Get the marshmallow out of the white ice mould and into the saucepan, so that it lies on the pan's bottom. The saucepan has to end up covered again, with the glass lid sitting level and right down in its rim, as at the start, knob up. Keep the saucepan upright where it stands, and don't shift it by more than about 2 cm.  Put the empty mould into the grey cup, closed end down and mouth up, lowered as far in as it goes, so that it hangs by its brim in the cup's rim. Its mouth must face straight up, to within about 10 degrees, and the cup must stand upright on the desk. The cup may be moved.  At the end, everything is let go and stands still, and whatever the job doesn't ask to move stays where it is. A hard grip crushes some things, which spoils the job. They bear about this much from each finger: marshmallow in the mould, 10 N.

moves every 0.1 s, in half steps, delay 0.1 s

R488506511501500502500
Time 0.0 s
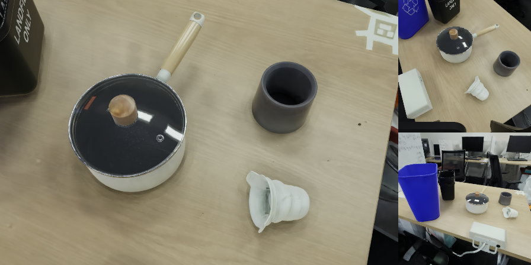C563 R538576261451566557576500565073

R476510524505500504500
R462522539506498505500
R455544544502498503500
R451564545500498500500
R451576542497496500500
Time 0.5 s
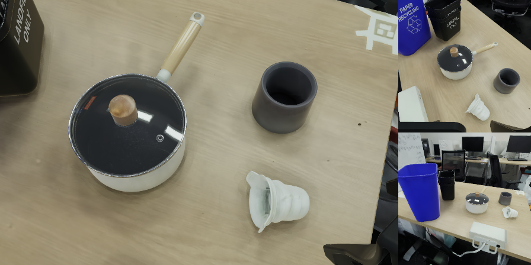C563 R532573269446556563576499565073

R451588535496496498500
R450596530495496496500
R449598528495494496500
R449596528495496496500
R450594530495496496500
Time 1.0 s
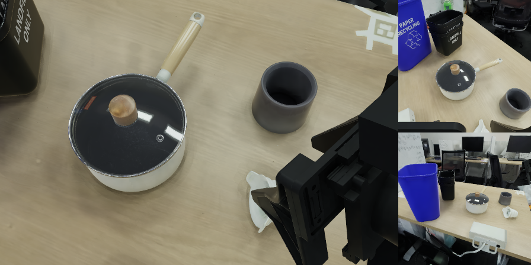C563 R519578282441545567575499566073

R449594528495496496500
R447590530494496495500
R447584532495496496500
R440570537498496497500
R436550545500496500500
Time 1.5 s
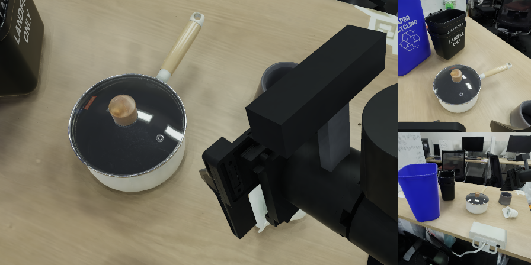C563 R508589291439542567574499567073

R433540544503496500500
R435542546503496500500
R437552542
R442558539499496496500
R457552525
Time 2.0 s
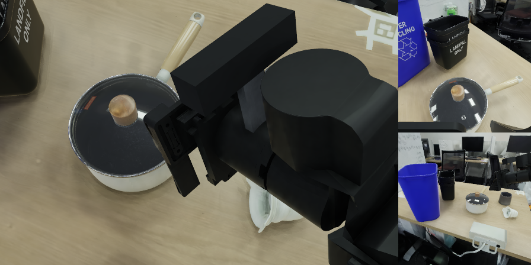C563 R496593302437537568573499568073

R462550519499496496500
R465544517
R465544517500496497500
R469548512
R476550507497496495500
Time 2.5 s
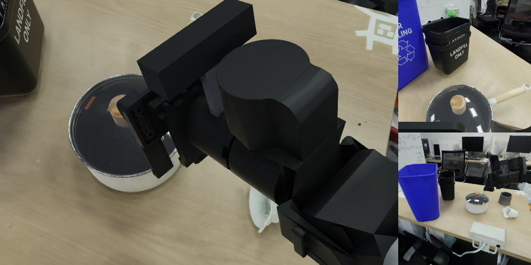C563 R489596308436534569573499569073

R478548503497496495500
R478546503497496495500
R478544503498498494500
R476546504498498494500
R480546502498496494500
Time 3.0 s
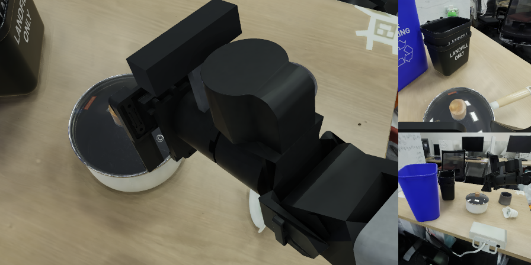C563 R487598310435533569572499569073

R484544499495496493500
R490542497495498493500
R492538496495498493500
R492540496495498493500
R491540494495498493500
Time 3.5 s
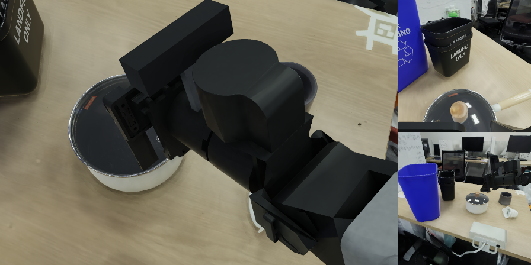C563 R485599311435533568572498569073

R494538495495498493500
R495526493
R499512496
hold
hold
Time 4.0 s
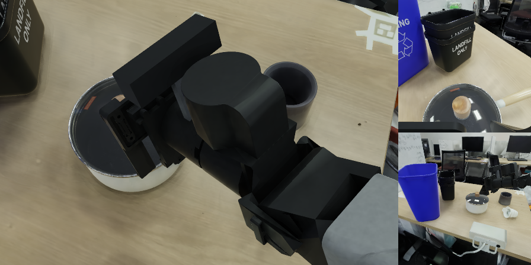C563 R484603310435536567571498570073

hold
R491512509502500503500
R480522517505500504500
R470532523506500505493
R469534522505500504493
R472526520506500505500
R477510519506500505500
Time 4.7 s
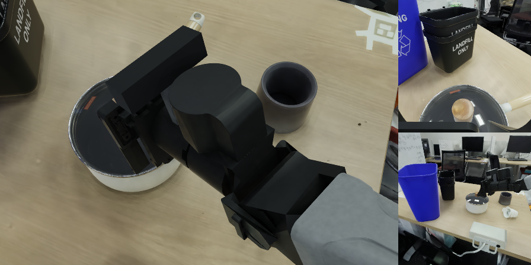C563 R480609313434533567571498570065

R482500520503502505491
R484496519503502505491
R485496518
R489500515
R488504514501502502492
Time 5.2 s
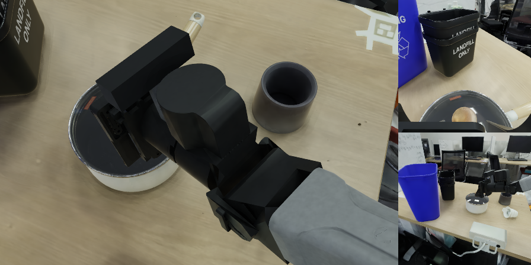C563 R477610316433530568571498571058

R488506514501502502492
R489508512
R494508509
R499506506
R500504503
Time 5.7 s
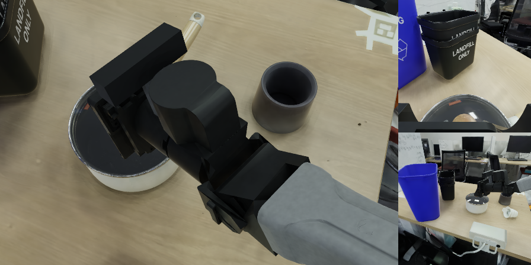C563 R475611318433529568571498571050

hold
R500502503
hold
hold
hold
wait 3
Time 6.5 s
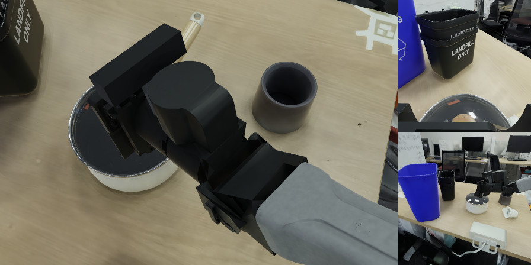C563 R475612318434529569571497570050

hold
R500500500500500500495
R500500500500500500495
R500500500500500500492
R500500500500500500492
R500500500500500500495
R502500503500500500492
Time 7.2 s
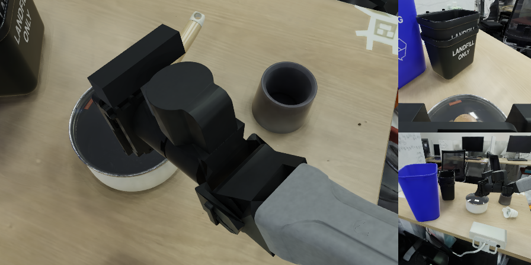C563 R474612318433529569571497570035

R502500503500500500495
R501500502500500500492
R501500502500500500495
R501500502500500500495
R499494506500500500506
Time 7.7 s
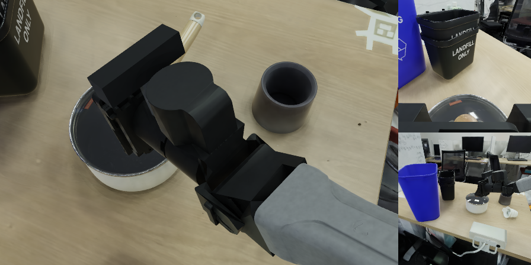C563 R474612318433529569571497570034

R496488508
R496480508
R494472509
R494450509
R492428510
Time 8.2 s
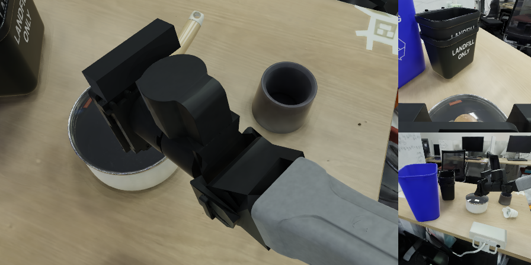C563 R474611319434532568571497570034

R495400511505500507500
R496376512509500509500
R511368526510502510500
R526362538512504514500
R545372549512506514500
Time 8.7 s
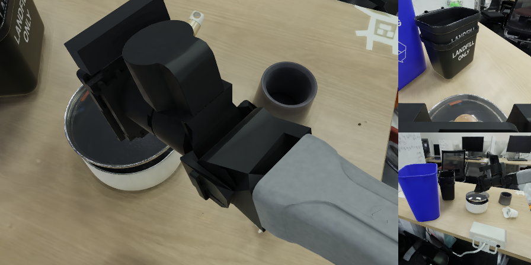C563 R474604319436538567571497570034

R565384564512510514500
R576396569510510515500
R575402565510510515500
R569412557510508515500
R563418551512506514500
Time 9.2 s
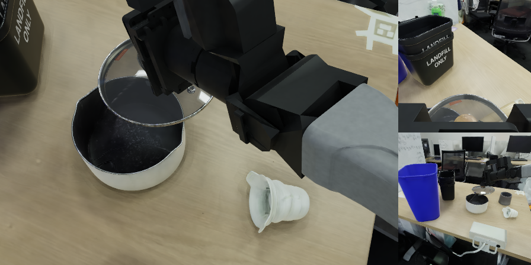C563 R487599332441538572577499564034

R559420549509504513500
R560422551509504513500
R562424557512506514500
R564438560509508513500
R565454557508508511500
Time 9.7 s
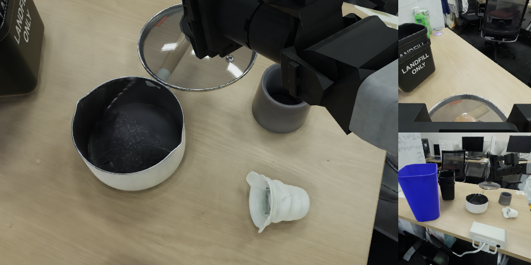C563 R501595342445535576581500558034

R565464557505508511500
R562468557502508510500
R560464558504508512500
R560458558506508513500
R562454557508508514500
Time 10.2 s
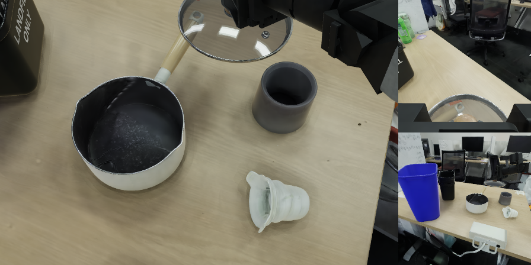C563 R515597355451536580586503551034

R562454557509510513500
R564458556509510513500
R567466550508508511500
R569474547507508510500
R572482540507506510500
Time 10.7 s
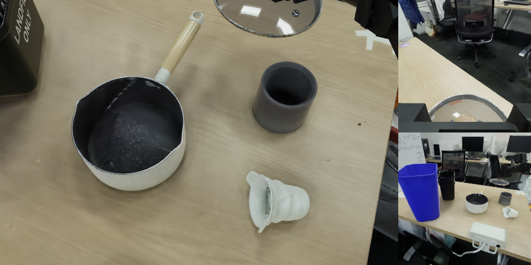C563 R529597366457533584590507543034

R571486535507504507500
R570494529509500506500
R568500523511498502500
R566512510509496499500
R565534496503492493500
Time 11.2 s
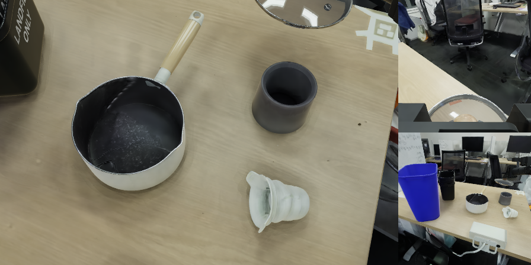C563 R545603373461530587592508539034

R562528481504490492500
R557498477513488491500
R554476469516488491500
R550450467520488493500
R544432469525488494500
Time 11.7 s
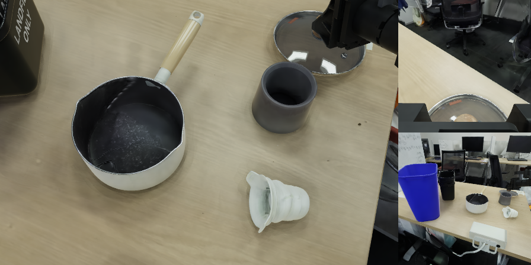C563 R558628369461539583591505540034

R540436470521490495500
R530440477518490495500
R521450481515492497500
R516460484513494498500
R513468484512496499500
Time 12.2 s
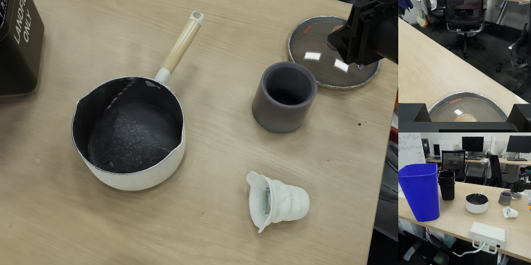C563 R564630365458534584590500544034

R514470485507496500500
R514476485
R514482488
R514488488
R514486488
